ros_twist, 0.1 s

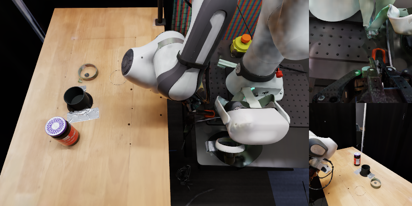R 187 115 78, -69 -9 -72, -14 99 0, 9. Camera 326 463 725, 4 -45 -89, -100 -7 -1

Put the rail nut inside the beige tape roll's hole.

twist: {linear: {x: 0.115, y: -0.024, z: 0.018}, angular: {x: -0.05, y: -0.15, z: -0.30}}
gripper: {position: 0.000}
